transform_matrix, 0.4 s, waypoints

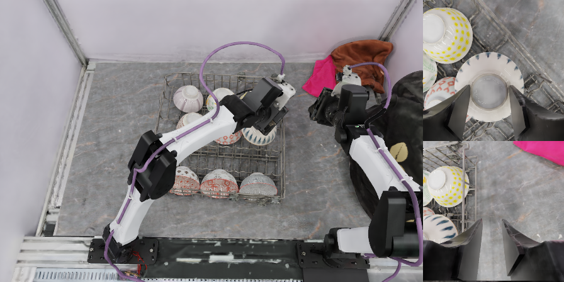R 408 -275 173, 84 10 -54, -7 -96 -28, 28. L 383 -115 150, 52 -46 -72, -73 -67 -9, 50. Camera -143 26 978, 48 2 -88, 2 -100 -2
right matrix: 0.542 -0.065 0.838 0.408 -0.269 -0.958 0.099 -0.275 0.796 -0.279 -0.537 0.173; gripper: 0.028
left matrix: 0.443 -0.733 0.517 0.383 -0.578 -0.674 -0.461 -0.115 0.686 -0.095 -0.721 0.150; gripper: 0.050

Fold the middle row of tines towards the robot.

right matrix: 0.557 -0.063 0.828 0.409 -0.274 -0.955 0.112 -0.274 0.784 -0.289 -0.549 0.170
left matrix: 0.438 -0.725 0.531 0.384 -0.562 -0.682 -0.467 -0.117 0.701 -0.094 -0.707 0.152; gripper: 0.009
